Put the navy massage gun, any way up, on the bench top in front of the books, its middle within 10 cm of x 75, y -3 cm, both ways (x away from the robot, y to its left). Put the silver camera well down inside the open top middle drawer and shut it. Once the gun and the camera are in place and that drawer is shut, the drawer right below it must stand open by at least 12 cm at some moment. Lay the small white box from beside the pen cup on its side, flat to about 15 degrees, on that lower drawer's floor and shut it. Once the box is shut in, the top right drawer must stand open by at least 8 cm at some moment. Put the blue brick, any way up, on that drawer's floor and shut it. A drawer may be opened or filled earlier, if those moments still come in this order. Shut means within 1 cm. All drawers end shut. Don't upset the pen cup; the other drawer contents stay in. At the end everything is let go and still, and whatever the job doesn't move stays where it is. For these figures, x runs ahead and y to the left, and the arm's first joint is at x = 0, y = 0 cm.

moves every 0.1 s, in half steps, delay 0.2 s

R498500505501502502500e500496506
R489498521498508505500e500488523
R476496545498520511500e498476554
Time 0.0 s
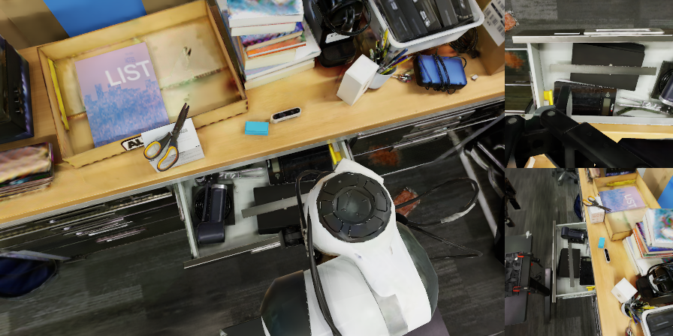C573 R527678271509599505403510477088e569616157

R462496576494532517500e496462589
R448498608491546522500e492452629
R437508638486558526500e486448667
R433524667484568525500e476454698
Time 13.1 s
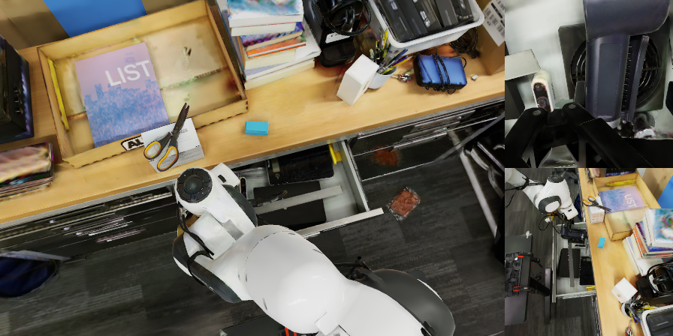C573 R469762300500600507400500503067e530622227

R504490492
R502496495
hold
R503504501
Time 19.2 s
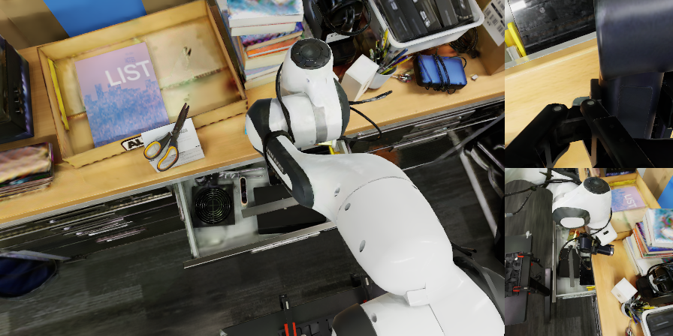C573 R525731354500600502400499507046e546624240

R535540590495492498490
R514560561495492498490
R500554534497492497490
R491538522497492499490
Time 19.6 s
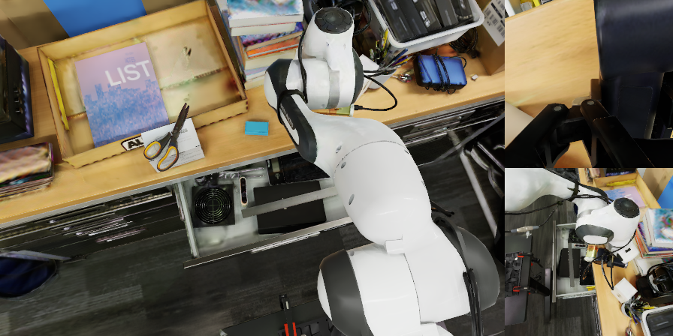C573 R532741366500600499400500506046e544634251

R490514519500494500490
R493498515503494501490
R500500500500500500490
hold
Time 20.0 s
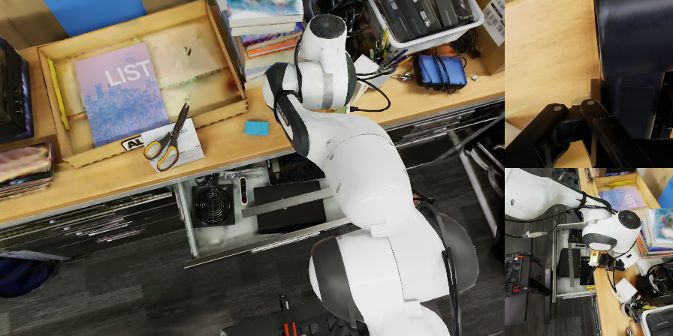C573 R532746367501600498400501506046e543638255

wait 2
R500494500500500500517
R500488500500500500517
R500436500500500500524
R499384498500500500519
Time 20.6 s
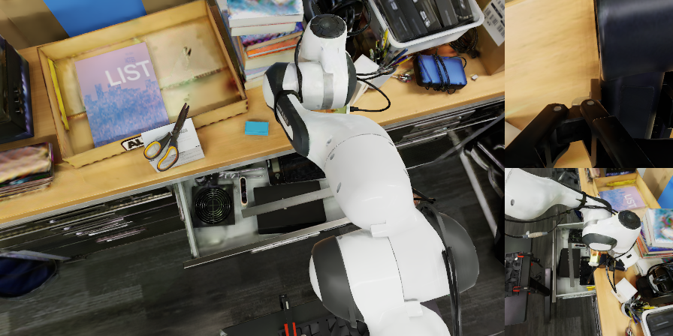C573 R532745367501600499400501506055e544637254

R507354472499502503511
R517342441497504503500
R535382387498506507500
R550426339498508511500
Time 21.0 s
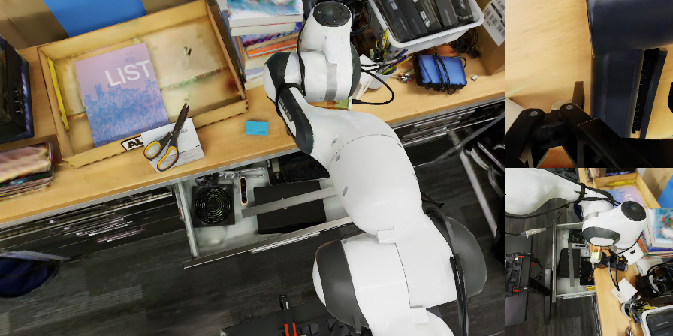C573 R530731368498600500400498507070e546632250

R557480300498510513495
R555512282499510515495
R548542274501510515482
R539562275502508516487
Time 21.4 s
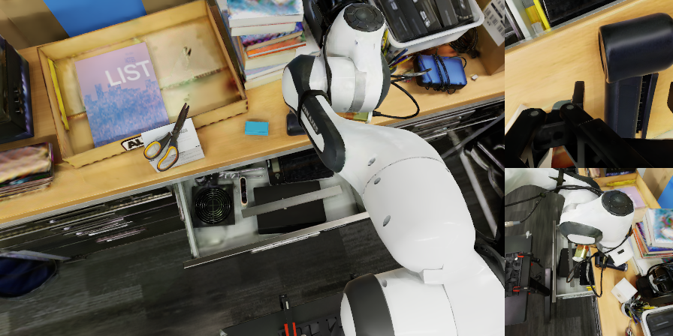C573 R538724350492600501401492513064e553620236

R532574280502506516475
R528580285502506518485
R527580294504504518473
R527578299505504519481
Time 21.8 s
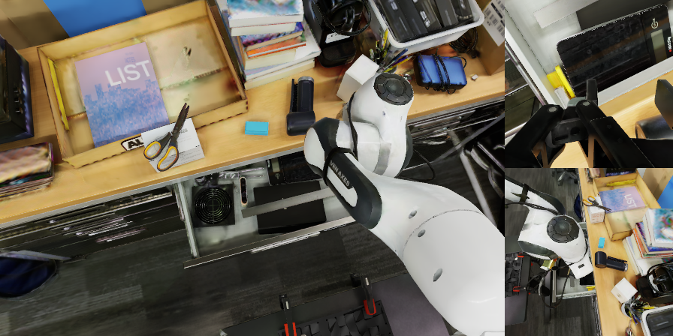C573 R544737323485599501403486519043e561611219

R526576303507504519476
R524576308507504519485
R517578326507504519475
R512580345507502519482
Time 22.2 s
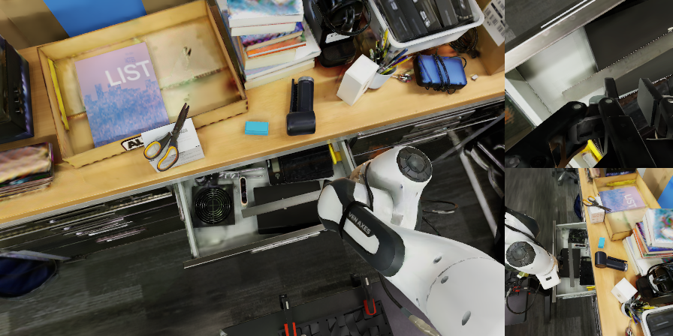C573 R551754293478597504406477525013e567608208

R500578394506500517490
R492576437505500515500
R486578486504498511500
R488586519503498508500
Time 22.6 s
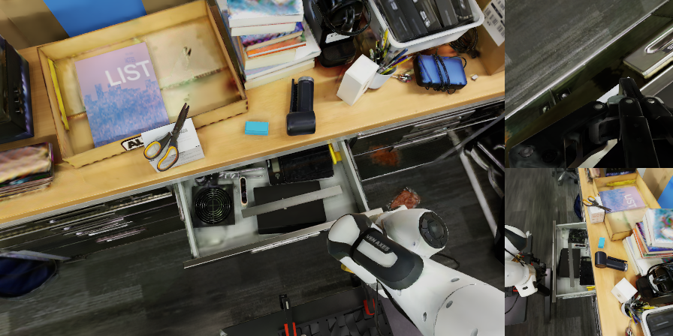C573 R552765276468594508410467529000e566609210

R487568547501494502500
R488548566502492499500
R486526567501492497500
R481512560503492501500
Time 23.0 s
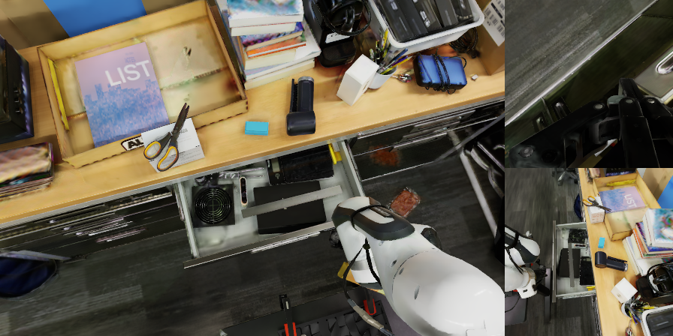C573 R551774280467594508411466530000e556612221

R478502551501494504500
R476498545501496504500
R469498562506496521500
R460496589512496538500
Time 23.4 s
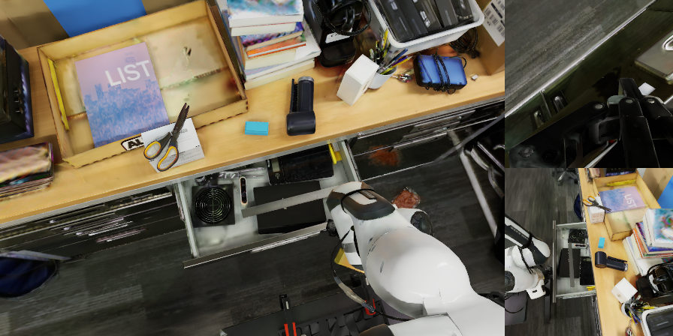C573 R550776285467594508410466529000e550616228

R455496621522496560500
R459494649530494576500
R460494666536494583500
R460496672537494584500
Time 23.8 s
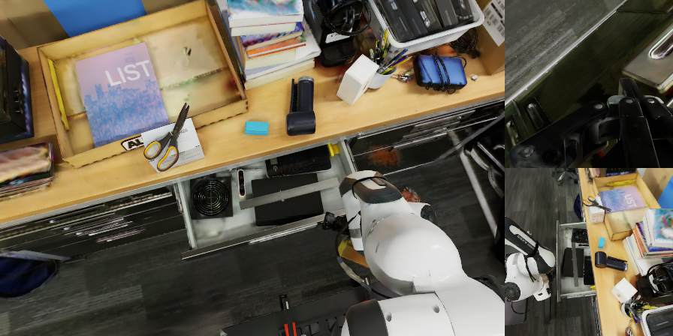C573 R544777294446583512421445527000e550621237

R458500671537494584500
R457506667537494584500
R458508658535492583500
R459508651533492579500
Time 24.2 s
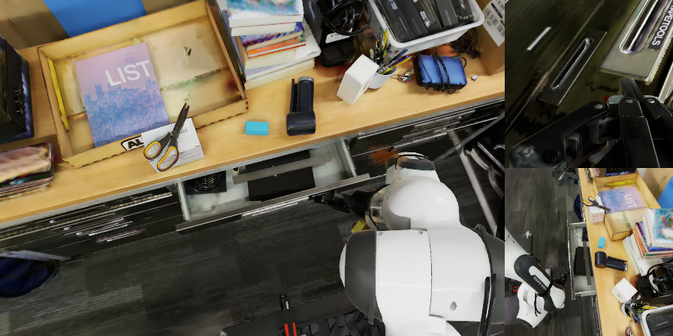C573 R539775314416549523454413515000e556638256

R466508629527492563500
R472508610521494546500
R477502583514492527500
R479492565510492516500
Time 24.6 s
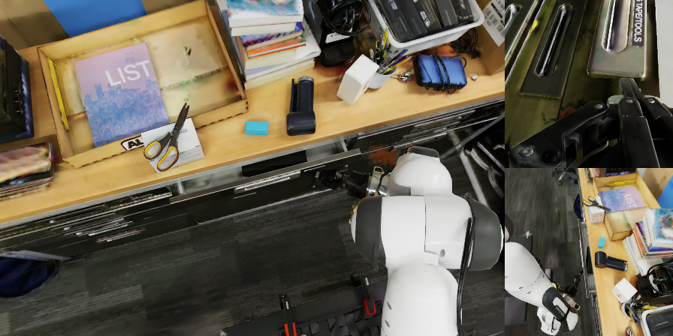C573 R534778334405513527487401502000e565660270

R482482551505494509500
R486478543504496505500
R488478538502496506500
R490480536
